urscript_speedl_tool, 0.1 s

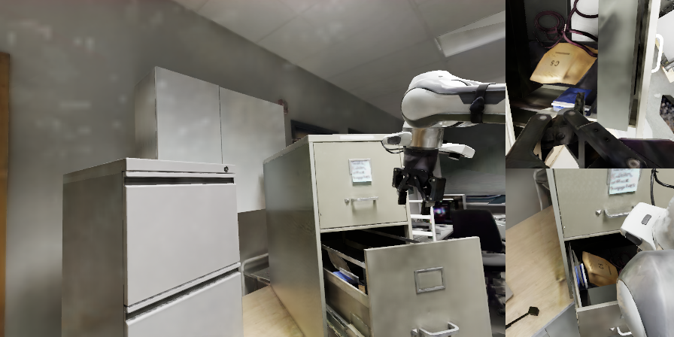R 434 75 679, -5 96 28, 17 28 -94, 75. Camera 591, 0 -8 100, 100 5 0

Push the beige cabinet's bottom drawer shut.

speedl(in_tool([-0.002, 0.187, 0.129, 0.62, -0.01, -0.01]), a=5)
rq_move(150)
